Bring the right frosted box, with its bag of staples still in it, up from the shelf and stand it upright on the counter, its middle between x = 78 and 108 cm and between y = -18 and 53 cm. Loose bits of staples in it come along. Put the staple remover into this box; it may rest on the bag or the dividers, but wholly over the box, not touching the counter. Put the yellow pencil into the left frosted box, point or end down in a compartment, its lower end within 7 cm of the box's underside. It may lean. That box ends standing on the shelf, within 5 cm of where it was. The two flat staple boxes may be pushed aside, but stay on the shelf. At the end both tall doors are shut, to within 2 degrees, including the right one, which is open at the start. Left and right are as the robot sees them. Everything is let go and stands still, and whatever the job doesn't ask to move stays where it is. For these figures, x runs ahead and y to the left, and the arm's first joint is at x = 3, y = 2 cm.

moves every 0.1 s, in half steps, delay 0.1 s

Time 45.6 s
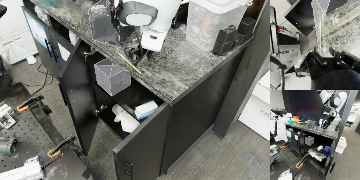C547 R505645422480594528581500559061e411543366

hold
R498518507500500500461
R493536514500500500461
R493550521502500499464
R493544521502500499474
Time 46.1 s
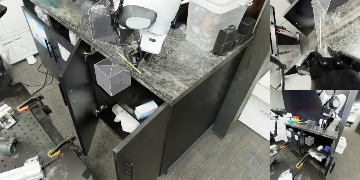C547 R504651425480594527581501559039e411545367

R495526514502500499482
R496520509500500500492
R496520509
R496522509
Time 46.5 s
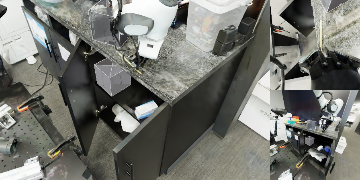C547 R502656426479594527581501559022e412548368

R498516509
R498512507
R500512506
R500512506
